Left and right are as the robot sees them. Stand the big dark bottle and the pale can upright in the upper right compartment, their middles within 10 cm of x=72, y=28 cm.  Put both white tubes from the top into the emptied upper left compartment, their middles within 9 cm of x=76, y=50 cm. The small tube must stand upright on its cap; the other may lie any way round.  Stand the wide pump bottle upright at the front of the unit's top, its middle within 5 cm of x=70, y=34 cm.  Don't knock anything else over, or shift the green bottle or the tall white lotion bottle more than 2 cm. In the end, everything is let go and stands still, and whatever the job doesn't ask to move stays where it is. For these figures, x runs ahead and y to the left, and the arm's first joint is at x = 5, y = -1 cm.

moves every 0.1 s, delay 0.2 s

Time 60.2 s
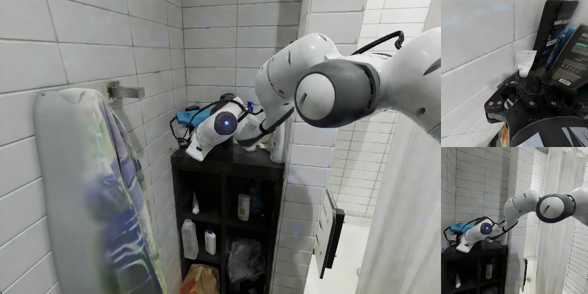C522 R469588468458550576587500549046e558514347

R486504517503496502500
R488503514503497502500
R489502511503497501500
R492501507502498501500
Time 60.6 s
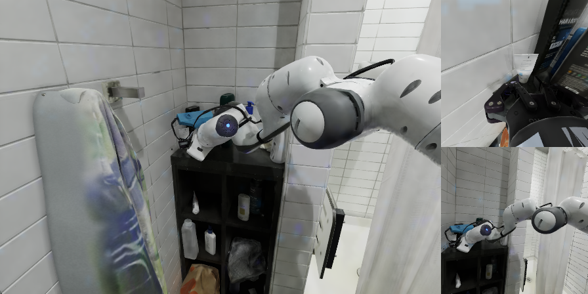C522 R467589473454547575586500552046e559524350

R494500504
R496500502
R497500501
R498501500
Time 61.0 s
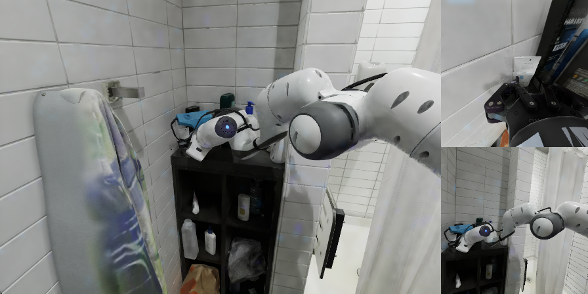C522 R465590476453546575585500553046e559530351

R498502499
R498502499
R499501499
R499501499
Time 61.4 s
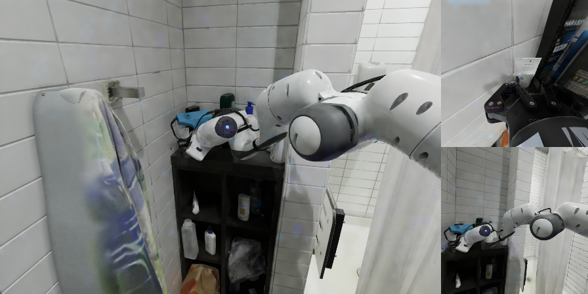C522 R465589476452545575585500553046e560530352

hold
hold
hold
R499500500501500500460
R499500500501500500460
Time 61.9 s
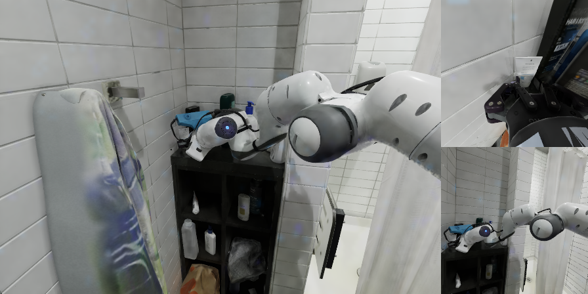C522 R464590476452545575584500553046e560531352

R499500500500500500460
R500499500500500500466
R502494497499501500467
R504489494499502499467
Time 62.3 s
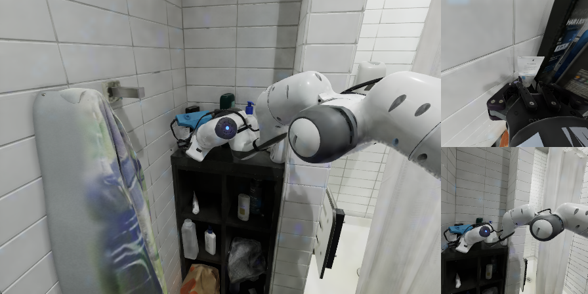C522 R464590476452545575584500554033e559531352

R510483484498505499490
R513482483499506498490
R522476475498510498490
R533475464498516498490
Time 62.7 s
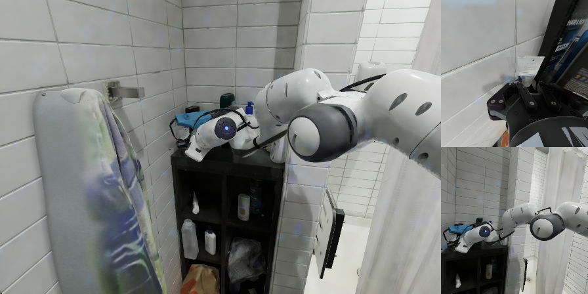C522 R464589474452545575585501553033e558528350

R542479451497521497490
R546484433497523497490
R552491418497524496490
R559508404496524496490
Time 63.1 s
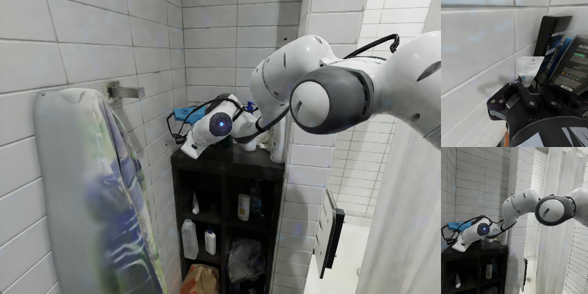C522 R466581469461543581590502543033e555512343

R568526395494525495490
R568562406493523494490
R563582423494521494490
R548590450497517495490
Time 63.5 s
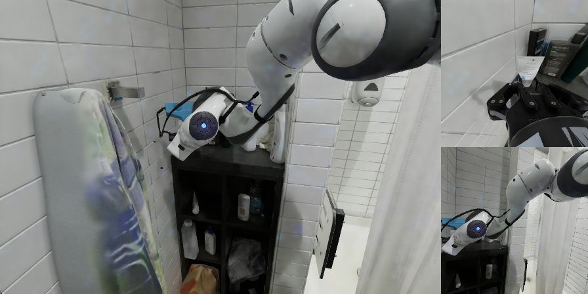C522 R470577450476542588597504524033e553492329

R534592470500514497490
R522594483501512498490
R514597490501511498490
R507596497502511499490
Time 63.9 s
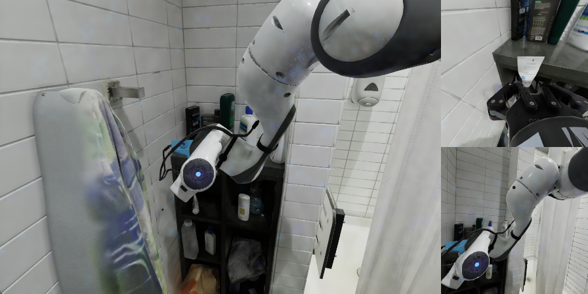C522 R482604434492546588600501508033e549493325

R503595502502511499490
R503583514502514499490
R504572524502516499490
R504550528502515499490
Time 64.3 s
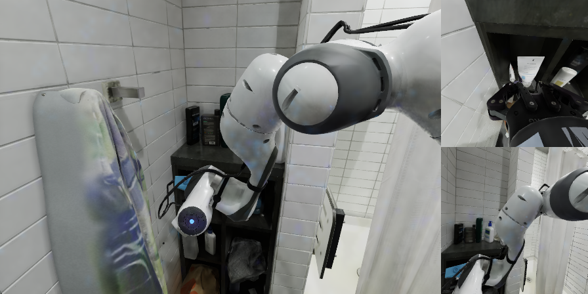C522 R485634432502547589600500498033e541511330

R503534527501512498490
R503518519500508498490
R503507512500505497490
R504502506500503497490
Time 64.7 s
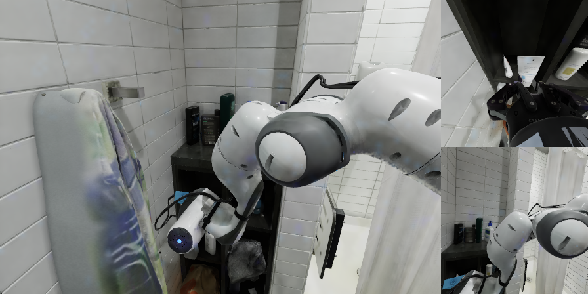C522 R486649438512545589599502485032e538529334

R505500502499503496490
R507500500499503496490
R508500499499503496490
R507500499499502497490
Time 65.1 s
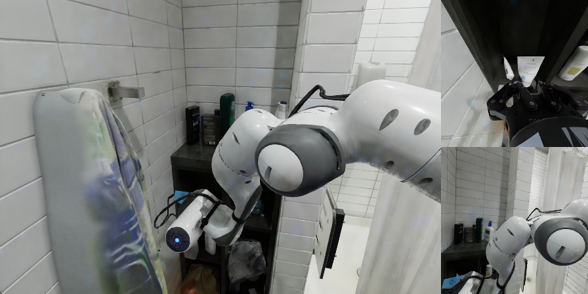C522 R485651440513544589599503484032e538534335

R505500499
R503500499
hold
hold
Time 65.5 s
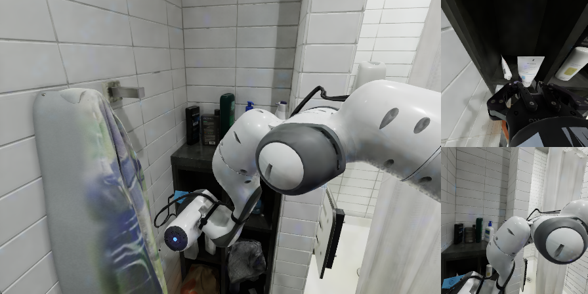C522 R487651440516545588598500482032e539534335

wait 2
R501502504
R502505509
R504513521
R505520532
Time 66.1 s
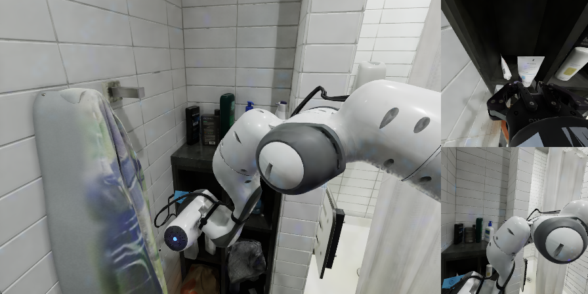C522 R487651440517545588598500481032e539534336

R504525537
R502529538
R497527531
R493523523500497502490
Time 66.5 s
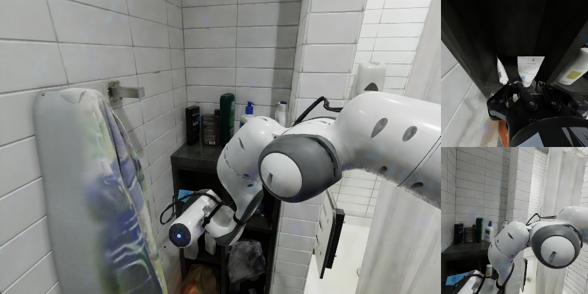C522 R490653446519544588598499480032e541539338

R490516514500497502490
R489510508500497502490
R489506504499497502490
R490503503499497502490
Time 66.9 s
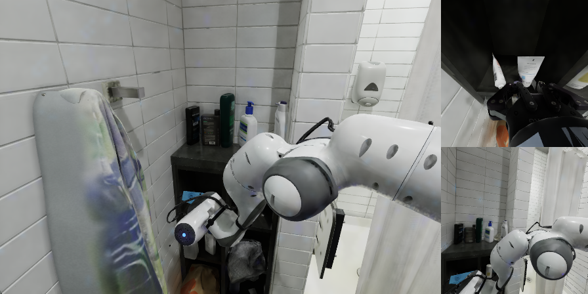C522 R492660454519544588598498479032e544550340

R491503502499498502490
R492503502
R494503501
R497503501
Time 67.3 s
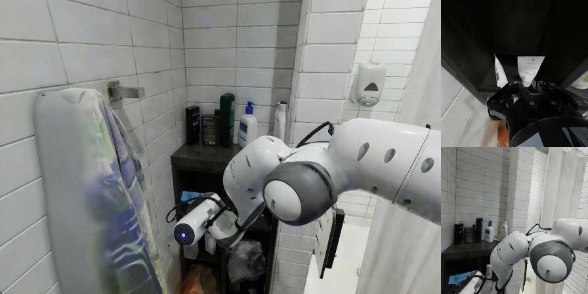C522 R491660454518544588598499480032e544552340

R499502501
hold
hold
hold
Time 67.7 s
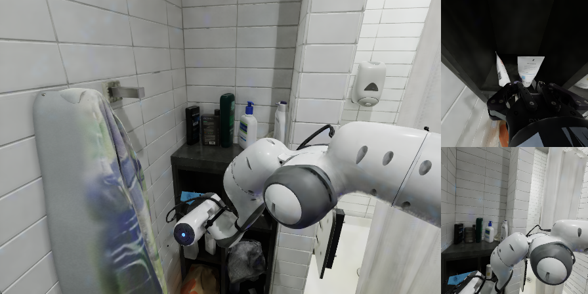C522 R490661454517545588598500481032e544554340

hold
hold
R500498499500500499519
R500497499500500499519
R500497499500500500519
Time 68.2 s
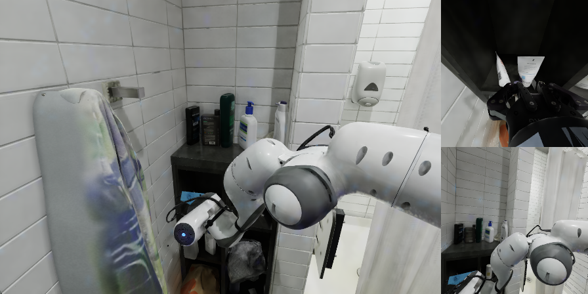C522 R490661455517545588598500481032e545554340

R500496499500500500513
R500494493
R500491487
R497490469500499500500
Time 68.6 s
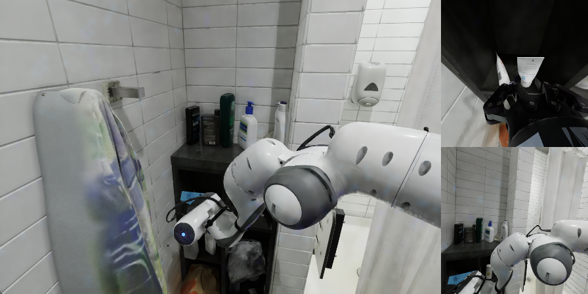C522 R490661455517545588598500481052e545554340

R496489453500498500500
R502467444503498500500
R512444441505499499500
R525418446507502498500
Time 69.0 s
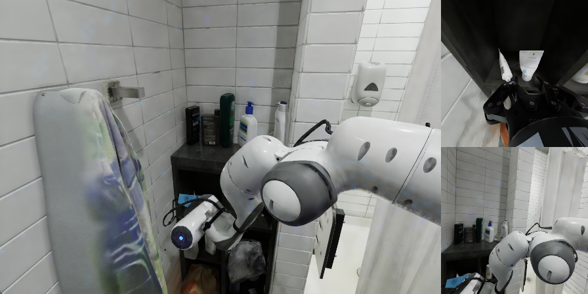C522 R487662448515546587599500483052e542548338

R535402448507505498500
R542393452507506498500
R546391453507506499500
R548391457507507499500
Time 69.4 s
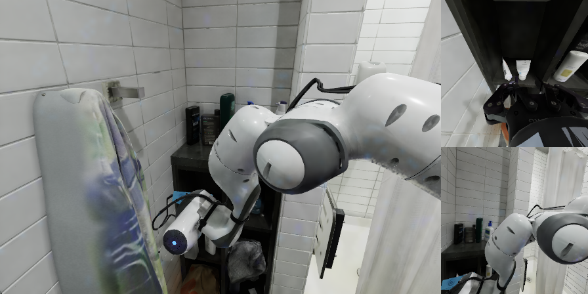C522 R486648438516542589599500483052e537531333

R549392460506507499500
R547393465506506499500
R546393470506505498500
R545394476505504498500
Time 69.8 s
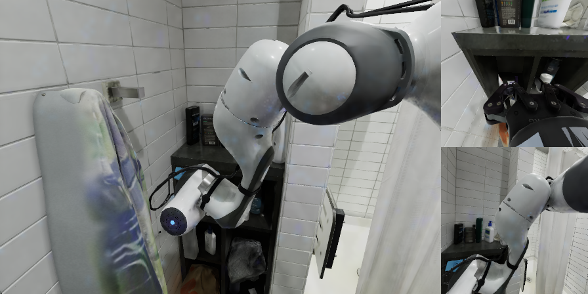C522 R495615430522535591597500477052e541501324

R543394479505503498500
R542395481505503498500
R541396482505503497500
R542408494504503497500
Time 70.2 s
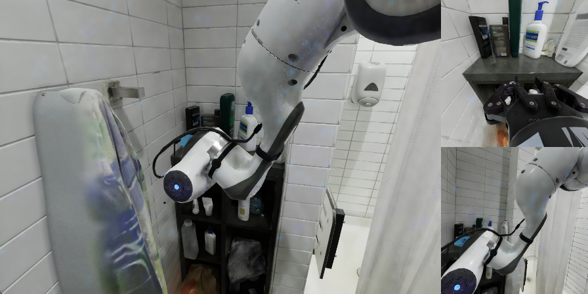C522 R503585428525530592596501473052e553482315

R542419506504503498500
R541446524503502498500
R538471538
R531490548
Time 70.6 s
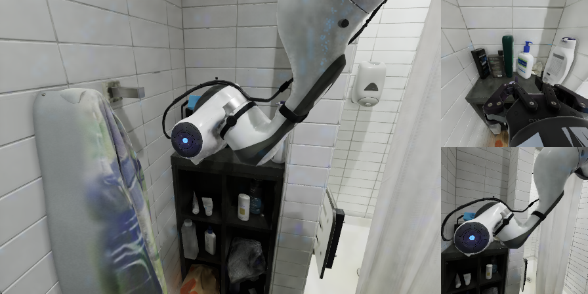C522 R512557430529525592595501470052e565470308

R524498555
R518500559
R514502560
R508502549
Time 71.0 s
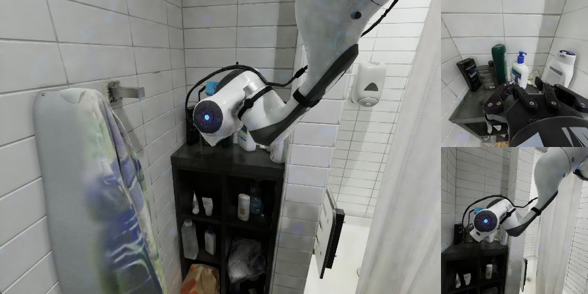C522 R523552444530526592595500468052e569469311

R504502538
R498501523
R495500512
R495500505
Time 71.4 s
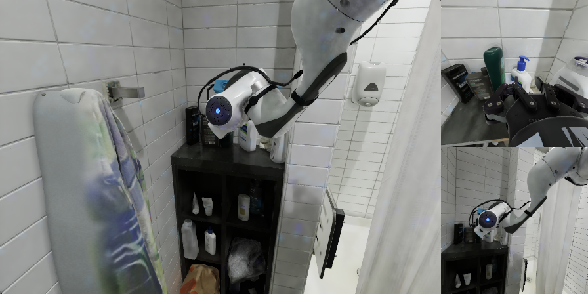C522 R528552458531526592595500468052e567473318

R496500502
R497499501
hold
hold
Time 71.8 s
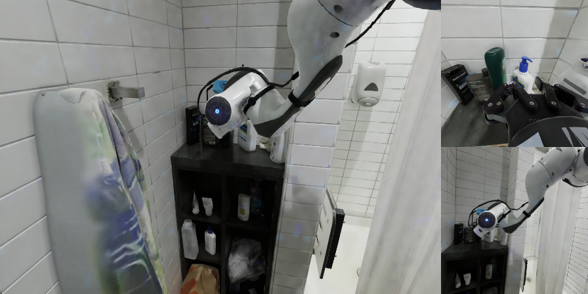C522 R527552460530525592595500469052e566475319

hold
hold
hold
R502501503
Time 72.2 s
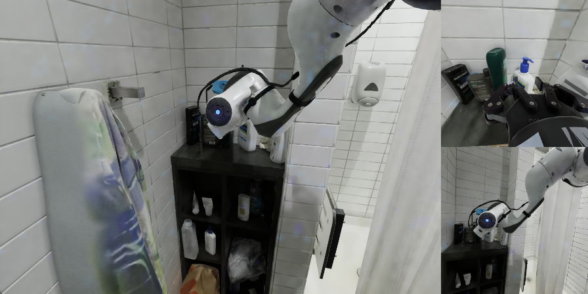C522 R526552460529524593595499470052e566475319

R503501506501500501500
R507502517503500500500
R511502527504500500500
R513502534504501500500
R512502539503501500500
